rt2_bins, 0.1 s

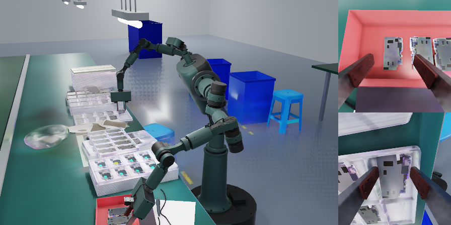R 646 -567 35, 1 -1 -100, -100 -6 -1, 48. L 641 814 76, 54 1 -84, 2 -100 0, 60. Base. Head 11 62. Camera 642 1836 871, -14 -93 -34, -99 15 0

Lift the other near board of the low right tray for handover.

0 129 128 128 128 128 128 95 128 128 128 128 128 128 77 128 128 128 128 128
